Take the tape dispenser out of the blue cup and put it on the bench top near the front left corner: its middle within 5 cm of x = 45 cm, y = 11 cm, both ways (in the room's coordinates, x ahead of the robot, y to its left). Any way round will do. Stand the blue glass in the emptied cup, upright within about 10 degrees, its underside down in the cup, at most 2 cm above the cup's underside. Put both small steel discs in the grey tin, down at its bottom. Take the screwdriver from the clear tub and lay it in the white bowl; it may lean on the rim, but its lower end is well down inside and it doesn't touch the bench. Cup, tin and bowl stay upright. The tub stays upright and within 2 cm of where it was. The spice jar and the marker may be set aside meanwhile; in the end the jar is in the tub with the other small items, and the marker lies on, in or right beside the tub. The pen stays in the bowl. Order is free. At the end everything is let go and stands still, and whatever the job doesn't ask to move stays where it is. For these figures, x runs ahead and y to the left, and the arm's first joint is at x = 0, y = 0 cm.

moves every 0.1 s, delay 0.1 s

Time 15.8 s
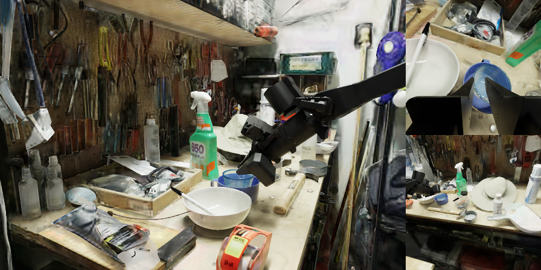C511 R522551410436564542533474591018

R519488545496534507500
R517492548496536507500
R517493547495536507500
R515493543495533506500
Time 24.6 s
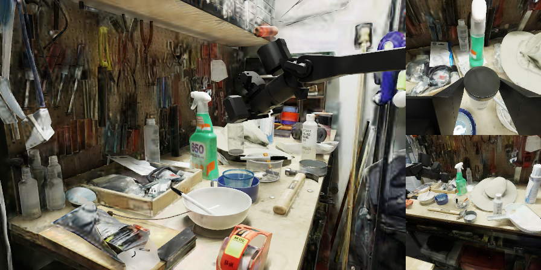C511 R519526435442551563573499569045

R448509457500488500490
R456523464500490500490
R463535470500491501490
R479544485500495500490
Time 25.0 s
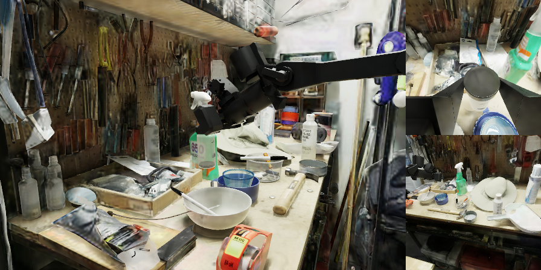C511 R499532418432551553561499579045

R491546495
R499534500
R500523501
R500509500500500501519
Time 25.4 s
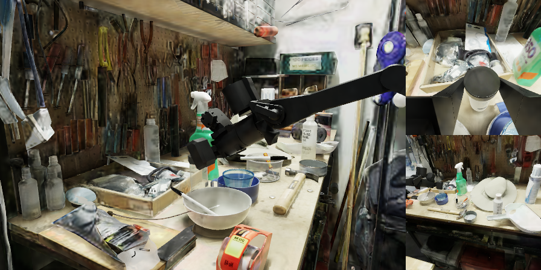C511 R496548416431551551559499581045

R499502500500500501519
R500499500500500500515
hold
hold
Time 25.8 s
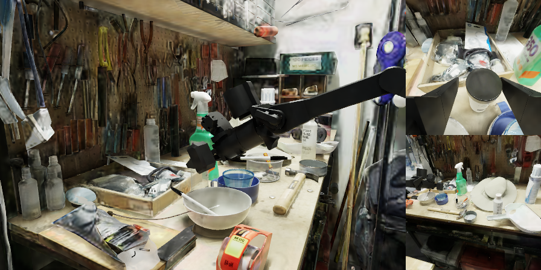C511 R496550416431551551559499581063

hold
hold
R507490494
R514483489
R531478495498504500496
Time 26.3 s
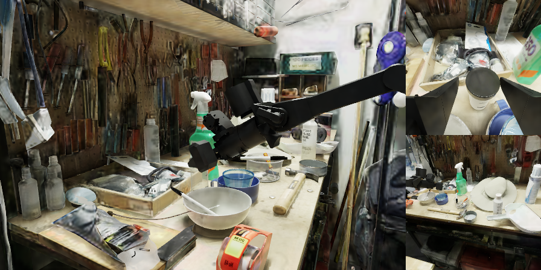C511 R498547414431551551559499581063

R544479505496509499500
R551494524493515497488
R552505539492519497493
R552512546491521497488
